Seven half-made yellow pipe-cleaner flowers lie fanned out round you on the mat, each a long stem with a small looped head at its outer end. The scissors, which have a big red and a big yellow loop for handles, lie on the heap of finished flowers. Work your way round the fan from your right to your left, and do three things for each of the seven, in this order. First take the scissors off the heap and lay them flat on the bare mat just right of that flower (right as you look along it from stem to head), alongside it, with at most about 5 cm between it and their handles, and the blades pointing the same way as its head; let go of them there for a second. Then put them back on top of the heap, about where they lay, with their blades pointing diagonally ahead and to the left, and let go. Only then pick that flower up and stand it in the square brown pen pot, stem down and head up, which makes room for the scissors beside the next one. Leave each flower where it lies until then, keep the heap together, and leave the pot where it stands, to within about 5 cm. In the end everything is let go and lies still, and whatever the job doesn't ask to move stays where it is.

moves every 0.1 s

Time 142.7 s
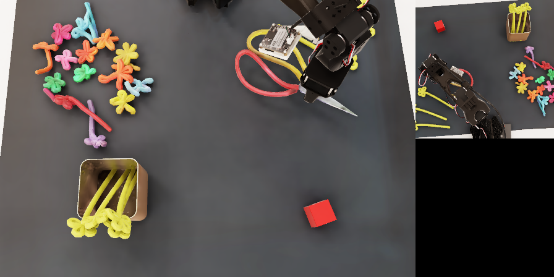C576 R542631296503600494551503586016

R504511502
R503510502
R503508502
R502507502
R502508502
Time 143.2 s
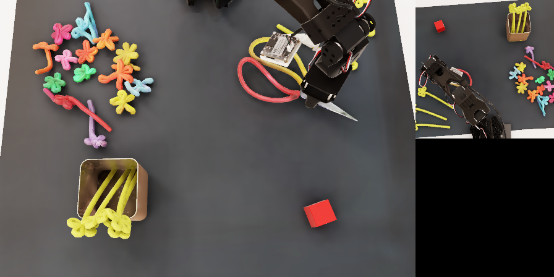C576 R543635296504600493551503586016

R502508503
R502506502
R501503502
R502502502
R502501502
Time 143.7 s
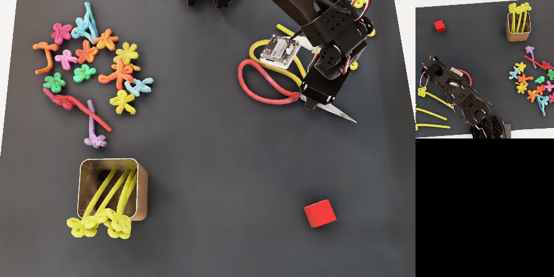C576 R544636296505600493551503586016

R501501502
R501501502
R501501502
R501501502
R501501502
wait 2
R500500500500500500514
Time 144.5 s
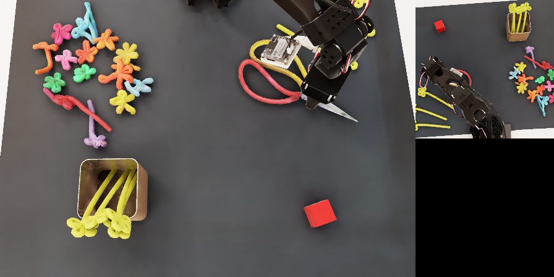C576 R544636296505600493551504586016

R500500500500500500510
R500495501502500502508
R500490500503500503500
R501487500505500504500
R503485500504500504500
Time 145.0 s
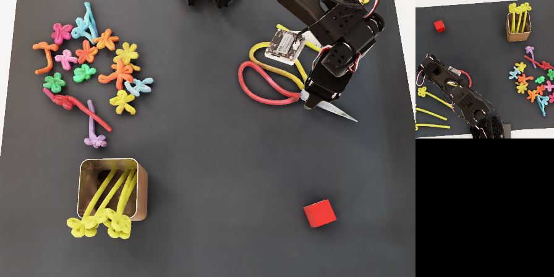C576 R544633297500600499550501587024

R502491499
R501497499
hold
hold
hold
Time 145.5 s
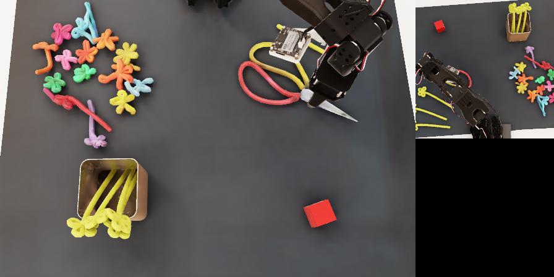C576 R544632297499600500549501587024

hold
hold
hold
R498504499
R497508498
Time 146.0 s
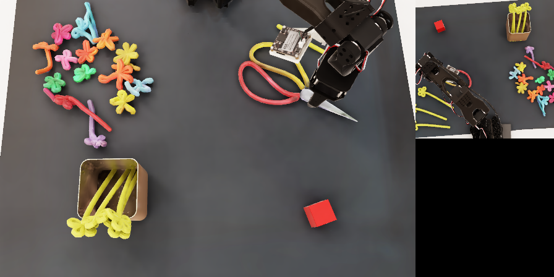C576 R545632297499600500549501587024

R498509498
R498507498500499500500
R498507498
R498508498
R498508498
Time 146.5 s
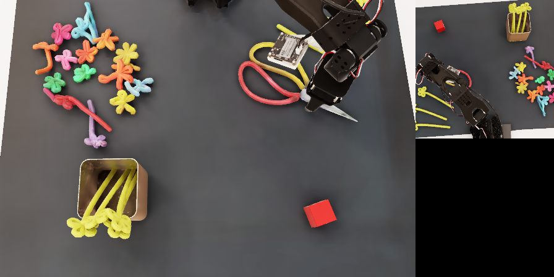C576 R544635297499600500550501587024

R499506498
R499504499500500500476
R499502499499500499476
R499502499499500499485
R499502499500500500485
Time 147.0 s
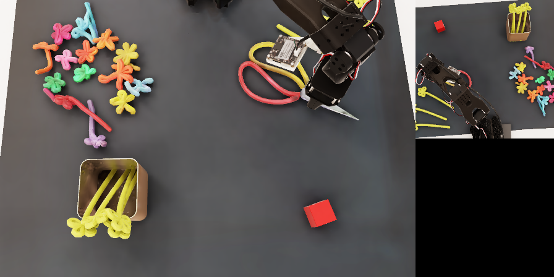C576 R544636296500600499550501586016

R500502499500499500485
R499502499
R499502499
hold
hold
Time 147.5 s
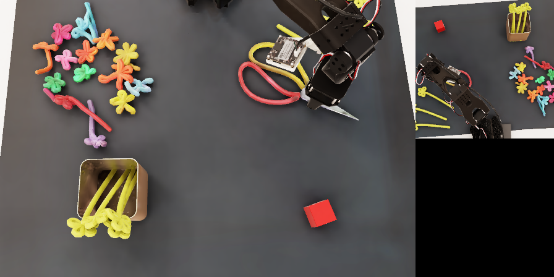C576 R544636296500600499550501587016

R500492500
R501482500
R498473498499500499490
R495467496498500498490
R484472494497501498490
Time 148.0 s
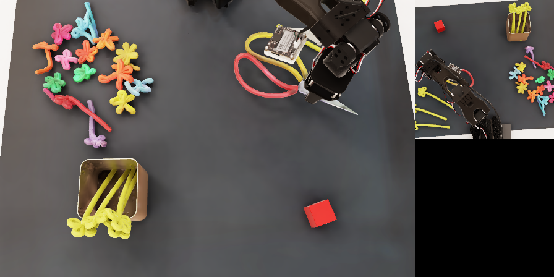C576 R541629296498600500549501587016

R475481494498502498490
R469487496
R469489497499502499490
R468491497
R469492496498502499490
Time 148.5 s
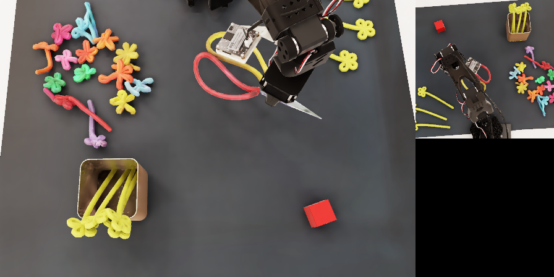C576 R525625293498600501552500585016

R469492496498503499490
R469493496498503499490
R469493496498503499490
R469493497
R468494498498503500490
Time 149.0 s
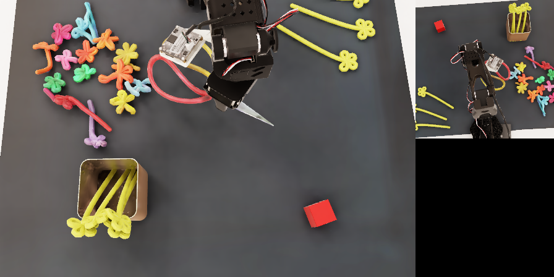C576 R508623291499600500555501583016

R468494500499503500490
R468494502499503500490
R468494502498503500490
R469494504
R469494506499503500490
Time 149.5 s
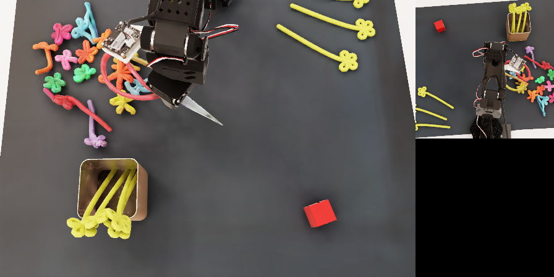C576 R491623292499600501558500581016

R469495507499504500490
R469495508
R470494508500502500490
R470494509500503500490
R469494509499503500490
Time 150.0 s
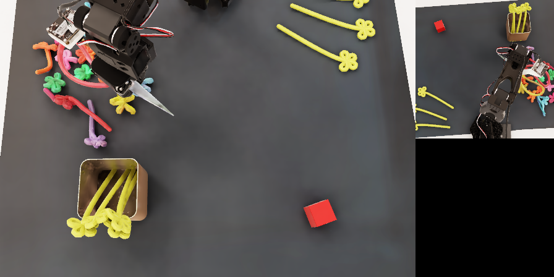C576 R475623296500600502562499579016

R469494509499503500490
R472497509499503500490
R477500509
R484499507
R492503503
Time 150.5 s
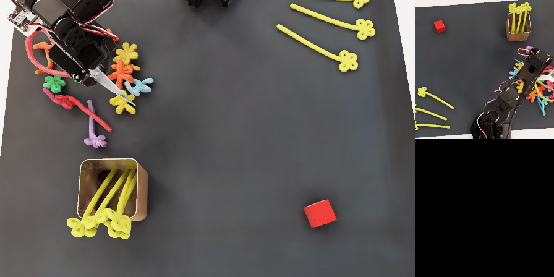C576 R463625301501600502564497577016

R498507500
R499507500
R500505500
R499504500499501501490
hold
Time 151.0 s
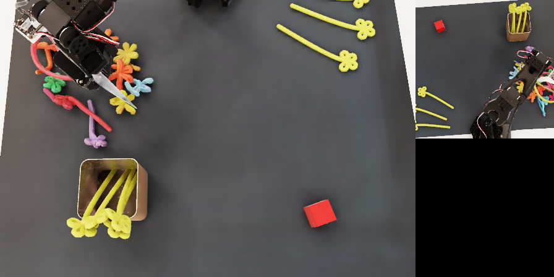C576 R463629301502600503564497577016

R499500499
R498501499
R499503499
R499502499
R499498499
